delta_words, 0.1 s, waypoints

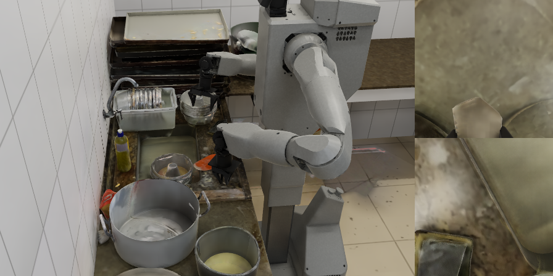R -24 1135 1926, -12 97 -21, -91 -3 41, 89. L 64 1134 1369, 2 100 3, 87 0 -49, 21. Camera 1315, 0 56 83, 100 0 0

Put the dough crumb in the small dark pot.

R right 24 down 17 near 1 tipaway 4 ccw 1 tipright 2 open 1 L right 4 up 8 near 81 tipnear 1 ccw 2 tipleft 1 close 7
